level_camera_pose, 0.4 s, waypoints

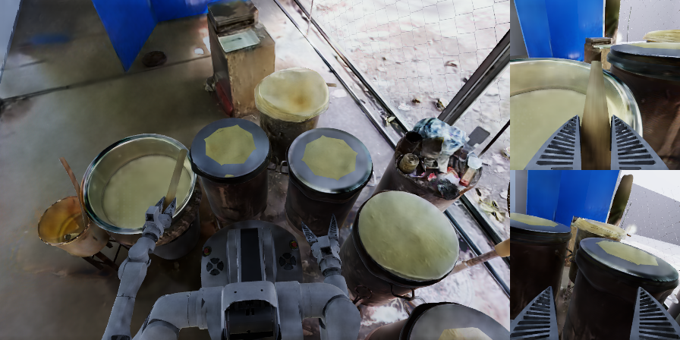R 240 1108 497, -4 28 96, 96 -26 12, 119. L -434 1204 652, 9 37 93, 100 -1 -9, 47. Camera 1504, -2 83 56, 100 2 0
R560777374496528596596474512119 L391801413509537593600499491047

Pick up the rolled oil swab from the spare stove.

R588767371506518598600491496119 L376795397487533593594474522029
